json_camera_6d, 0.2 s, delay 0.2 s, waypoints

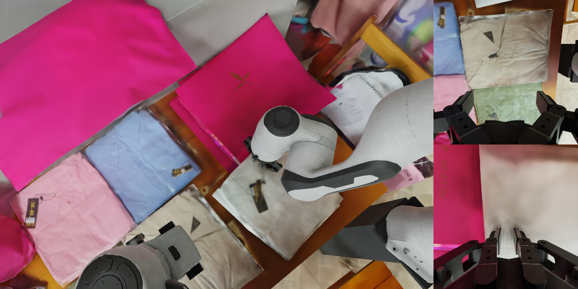R 130 48 943, -1 29 96, 71 67 -20, 19. L -111 248 614, -1 31 95, 58 77 -25, 85. Camera 968, 0 -30 -95
{"right": {"position": [0.130, 0.048, 0.943], "rotation": [0.701, -0.680, 0.216, 0.713, 0.672, -0.198], "gripper": 0.019}, "left": {"position": [-0.111, 0.248, 0.614], "rotation": [0.813, -0.548, 0.194, 0.582, 0.775, -0.248], "gripper": 0.085}}

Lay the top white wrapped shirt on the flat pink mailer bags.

{"right": {"position": [0.131, 0.048, 0.942], "rotation": [0.709, -0.671, 0.218, 0.705, 0.676, -0.214], "gripper": 0.000}, "left": {"position": [-0.111, 0.248, 0.614], "rotation": [0.813, -0.548, 0.194, 0.582, 0.775, -0.248], "gripper": 0.085}}
